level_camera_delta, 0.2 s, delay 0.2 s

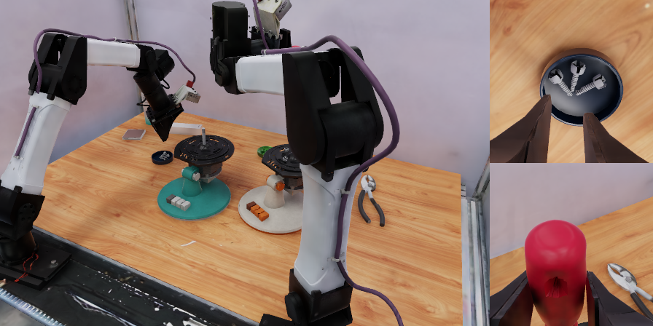R 106 232 787, 80 0 61, 61 4 -79, 28. L -233 507 987, 35 93 13, 36 0 -93, 19. Camera 585, 0 52 85, 100 -1 0

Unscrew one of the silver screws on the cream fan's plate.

R498514496496502498472 L524449466499509484493
